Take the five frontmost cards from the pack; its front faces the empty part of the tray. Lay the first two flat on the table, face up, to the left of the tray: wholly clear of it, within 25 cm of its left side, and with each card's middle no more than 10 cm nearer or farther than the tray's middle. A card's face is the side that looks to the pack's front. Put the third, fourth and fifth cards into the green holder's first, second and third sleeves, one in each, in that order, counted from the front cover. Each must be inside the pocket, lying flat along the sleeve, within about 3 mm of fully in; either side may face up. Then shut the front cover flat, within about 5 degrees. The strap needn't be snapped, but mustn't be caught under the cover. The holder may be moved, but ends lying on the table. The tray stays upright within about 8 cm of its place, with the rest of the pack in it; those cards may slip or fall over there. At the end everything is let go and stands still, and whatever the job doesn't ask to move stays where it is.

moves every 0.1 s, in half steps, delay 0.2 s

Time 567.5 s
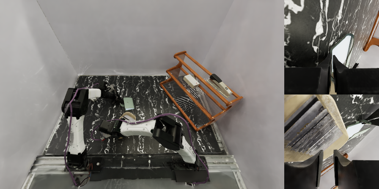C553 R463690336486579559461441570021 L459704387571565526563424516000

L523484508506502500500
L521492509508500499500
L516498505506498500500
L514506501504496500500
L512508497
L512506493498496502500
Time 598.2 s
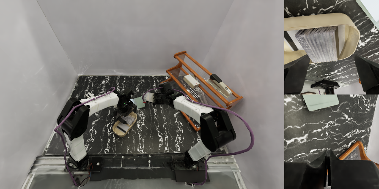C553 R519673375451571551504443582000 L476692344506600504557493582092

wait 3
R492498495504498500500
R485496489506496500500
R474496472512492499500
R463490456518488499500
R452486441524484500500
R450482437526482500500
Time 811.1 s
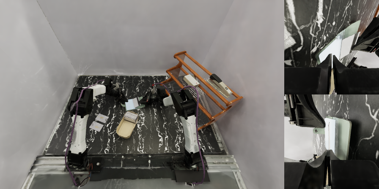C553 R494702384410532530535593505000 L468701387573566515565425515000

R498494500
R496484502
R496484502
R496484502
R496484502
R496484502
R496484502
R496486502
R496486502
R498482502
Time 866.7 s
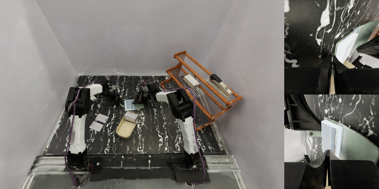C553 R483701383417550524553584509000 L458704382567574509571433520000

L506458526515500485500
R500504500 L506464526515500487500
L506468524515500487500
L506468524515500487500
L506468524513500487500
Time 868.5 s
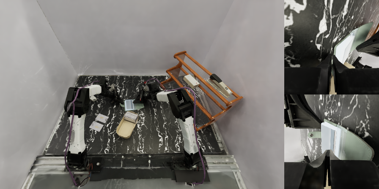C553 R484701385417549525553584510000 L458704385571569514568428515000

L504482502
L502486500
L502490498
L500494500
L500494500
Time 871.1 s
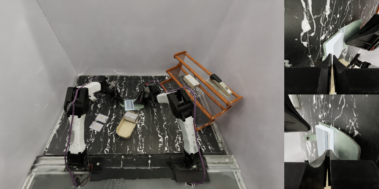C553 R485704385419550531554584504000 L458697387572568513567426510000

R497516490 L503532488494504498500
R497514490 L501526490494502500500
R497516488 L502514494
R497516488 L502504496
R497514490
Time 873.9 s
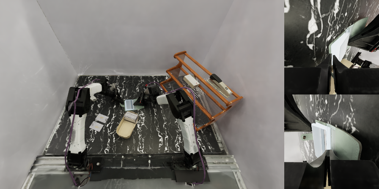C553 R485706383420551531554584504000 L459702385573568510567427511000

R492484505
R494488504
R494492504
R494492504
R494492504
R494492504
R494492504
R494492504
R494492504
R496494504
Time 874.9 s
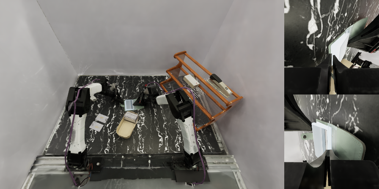C553 R484706383419550531554584505000 L459702385573568510567427511000

R498494504
R498496504
R498496502
R498496502
R498496502
R500496502
R500496502
R500496502
R500496502
R500496502
R500496502
R500496502 L502496500500500500514
R500496502 L504494502500500500508
R500496502 L506492502500500500510
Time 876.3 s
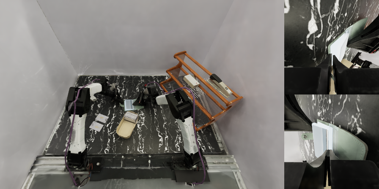C553 R483705383419550531554584506000 L459702385573568510567427511001

L508490503
R500496502 L510488503500500500508
L512486505500500500506
L512484505502500500510
L513484507502500500506
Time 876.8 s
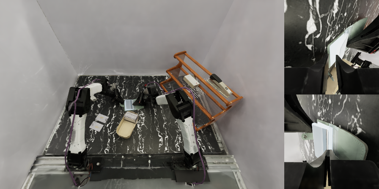C553 R483705383419550531554584506000 L459702385573568509567427512014

L509484509
L507484510
L505484512
L503484512
L503484512
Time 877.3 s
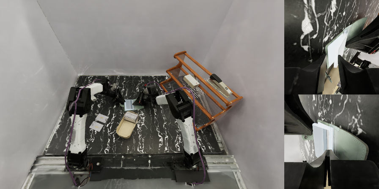C553 R483705383419550531554584506000 L461702384573568509567427512022

L503484512
L503484510
L503486508
L502492502
L500494500
L500496500
L498496500
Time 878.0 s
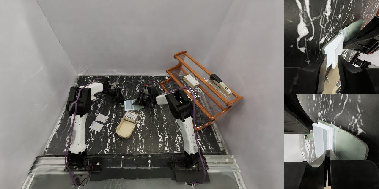C553 R483705383419550531554584506000 L461700386573567510567426511022

hold
hold
hold
L506498502
L512498503
R500500500 L518498505
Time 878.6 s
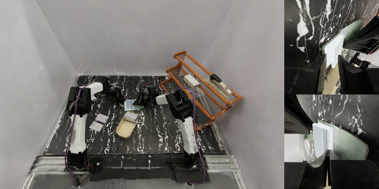C553 R483705383419550531554584506000 L461700386573568510567427511022

R502502498 L523498506
R502494498498500498500 L524500506
R502486496 L523502508
R502474496 L515504509
R502462496 L509504509
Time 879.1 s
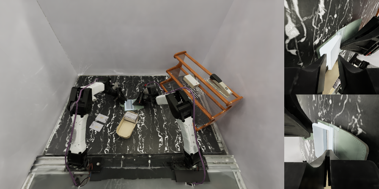C553 R483705383419550531554584506000 L465699385573568508567427512022

R512456499502498500514 L505504508
R524456504502498502506 L503504508502500500500
R546456505502496500506 L506494506
R564456502500494500500 L510482505500498500500
R581450504500494500506 L518474505
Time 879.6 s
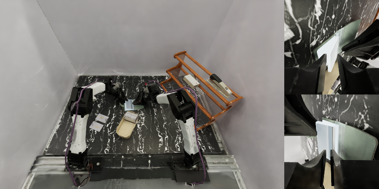C553 R485701382419551530555584505004 L466699386573568509567427512022

R578446503502494502506 L524468504
R558456496502494502500 L524470504
R542464495502494502500 L528472506
R532472494502494502500 L532478506500498500500
R524480492500494502500 L524486504
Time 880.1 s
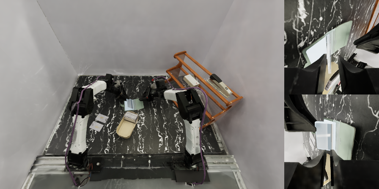C553 R498693386420551532555583504008 L469694387573568509567427512022

R516482497 L526494504502500500500
R510480499 L524496506
R504482498504496504500 L517498509
R504484496504496504500 L519500509
R504486496504496504500 L519506509
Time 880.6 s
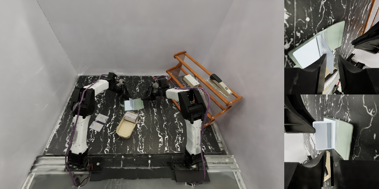C553 R500692386420551532555583504008 L474692387572568509567427512022

R504486496504496504500 L519506509
R504488496 L521508511
R504488496 L521510513
R504494496 L521512513
R504500496 L515514513
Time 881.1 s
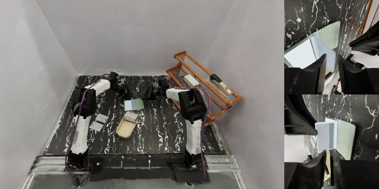C553 R500690386419550532554584505008 L478691387572569509568427512022

R502506496 L509518511
R502510496 L505520512
R500510496 L503520512
R500508498 L503520512
R500506500 L503520510
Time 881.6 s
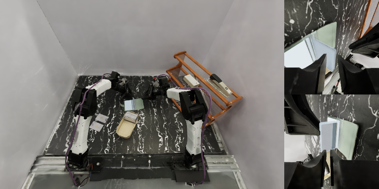C553 R501689386419549531553584507008 L480690387572568509567427512022

L500520506
L500522502
L500522498
L500514498
L500506498
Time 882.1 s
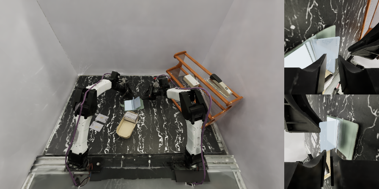C553 R501689386419549531553584507008 L480691389573568511567426510022

L498504498
L498504496
L498504496
L498504496
L498504496
L498504496
L498504496
L498504496
L498504496
L482498499501498508500
L464494501505494516500
L460482499508488524500
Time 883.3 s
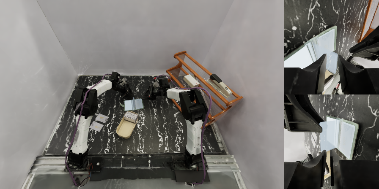C553 R501689386419549531553584507008 L480691389573568511567426511022

L461472493512486531500
R500504498 L467460492515482537489
R500504498498500498500 L476448496516482535489
R508498493 L490440499518484531490
R515492489 L504442496516486527500
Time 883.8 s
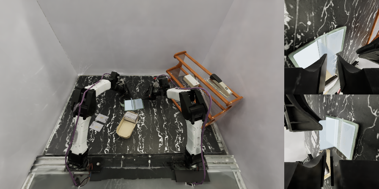C553 R501689386419549531553584507008 L475692388562577516576436514016

R523486486 L520452495512486529500
R529480482500500496500 L532460498510486531500
R521474479511496491500 L542460503512488529492
R506466476523492484500 L555462506514492523492
R490466473535486480500 L543482511513494513500
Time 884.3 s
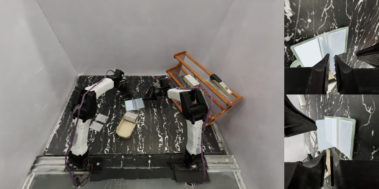C553 R503690385419550531554584505008 L479688388544586525586451514006

R484472471540486475500 L527506514508494505500
R471480460542482471506 L503528514504492502500
R467486456542482469506 L493534519504492500500
R469484462544480467506 L483524515504494498500
R472482466544482467500 L475516510
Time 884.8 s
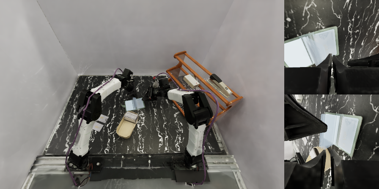C553 R502686381423553535562574524012 L488688387538588529590457511000

R476484466544482467500 L458504507504498496500
R477488461542482465500 L444494506506500494500
R479490461540480465500 L442476504505504486500
R479490463540480465500 L448458504506510476500
R481490463540480465505 L456444503505516462500
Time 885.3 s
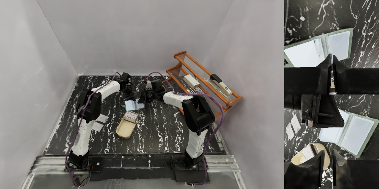C553 R494683375428557539569554548016 L482697385536590525591460515000

R481492461538480463505 L460440503503520450500
R481492461538480463506 L464448503500522446500
R483492463537480461500 L466460500498522448500
R486492465537480461500 L480472497497522452500
R488492465537478461500 L491488493495522456500
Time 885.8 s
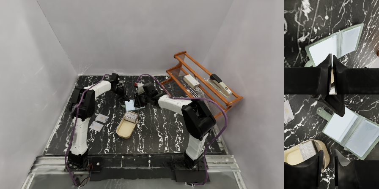C553 R486681367434561543568525569023 L469695386555582517581443514000

R490490467535478461500 L500500494493520462500
R490488467535478461500 L500496498494518464500
R488486469535478461505 L496484506500510474500
R486480471536476463505 L495476508503506484500
R484474473536476463505 L494472506505502490500
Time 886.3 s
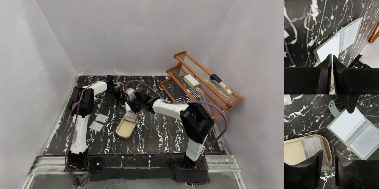C553 R480682360440567544558498581024 L467700386570571507571430512000

R482470477536476463500 L498470506505502490500
R481466481536476465500 L498472506505502490500
R479470481536474463500 L498472506505502490500
R483478479533474462500 L498472506505502490500
R485484479531474460500 L498474506505502492500
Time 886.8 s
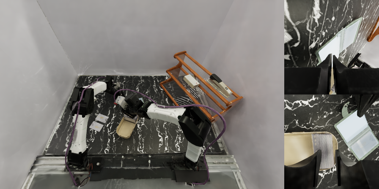C553 R474680353446570546542475587029 L467700386570571507570429511000

R484490477529474458506 L498476506504502494500
R487498479529474456506 L500480506
R488500477527474454506 L502484502
R488500477527474454500 L502492498
R488496479527474454500 L500498496
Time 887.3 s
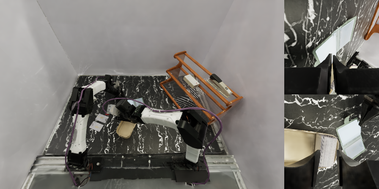C553 R468677347451572549519454587034 L467697387573568508567426510000

R488494479525474456500 L500498496
R493496482525474456500
R495498484523474458500
R499502490521476462500
R502502494518480467500
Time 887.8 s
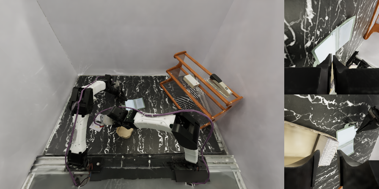C553 R462678340458575551489441580036 L467697386573567507567426510000

R506502498518480469505
R506502500516480471505
R514508501518478467506
R522518502517476463500
R530528504517478461500
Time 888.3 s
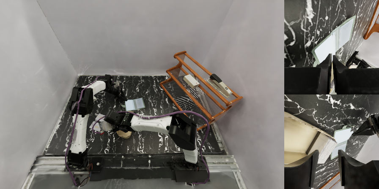C553 R461679339462577552472437573041 L467697386573567507567426510000

R538534503513480463500
R538536503512484467500
R532530504510488471500
R524520506509492479500
R521516509509494483500
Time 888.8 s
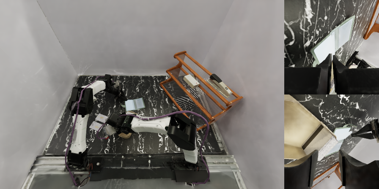C553 R464683338468579552453439564043 L467696387574567507567426509000

R524520506509494481500
R526520506509494481500
R524518506509494481500
R521512507507496485500
R515508507505498490500
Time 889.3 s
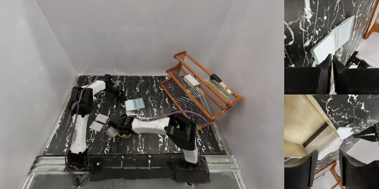C553 R466686338472580552445442560043 L467696387574567507567426509000

R512506505505500492500
R510506503506500494500
R512506503506502494500
R512506503504502494500
R512504503504502494500
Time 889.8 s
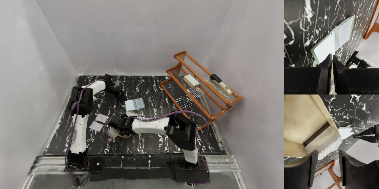C553 R467686338472580553442442558043 L467696386574567507567426510000

R508504503
R506504502
R504504500
R504504500
R502504498
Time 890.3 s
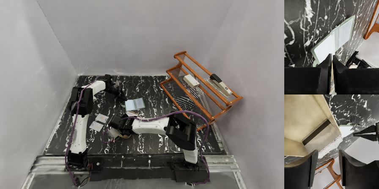C553 R468686339474580555442442557043 L467696386573568507567426510000

R502504498
R502504498
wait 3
R498508500500500502500
R496518500
R496524500
R494524502
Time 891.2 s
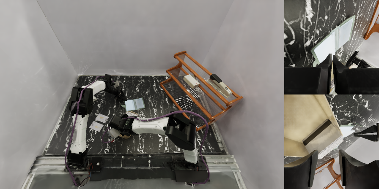C553 R469688339475580554441443557043 L467696386573568507567426510000

R492518505
R490510505502498506500
R488508503502498506500
R488508503500498506500
R490510503500500506500
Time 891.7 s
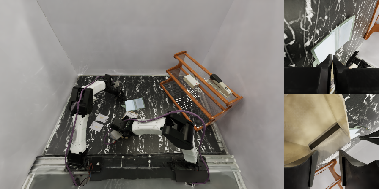C553 R470693338477581554440445558043 L467696386573568507567426510000

R490506503500500506500
R490506501500500506500
R490506501
R492506501
R492506501
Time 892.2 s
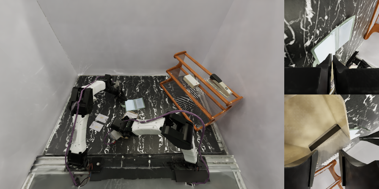C553 R470693338476581554440444557043 L467696386573568507567426510000

R492506501
R494506498
R496506498
R498504498
R498504498
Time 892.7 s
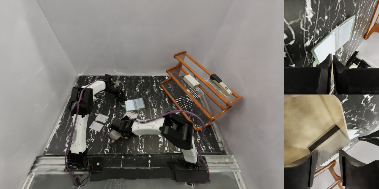C553 R469693339475580555441443557043 L467696386573568507567426510000

R498504496
R498504496
R498504496
R500504498
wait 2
R500504498
R500502498
hold
R497502492
R495504488
R495502486
R497504488
R497504484
R497504480498498498500
R497498480
R497492480
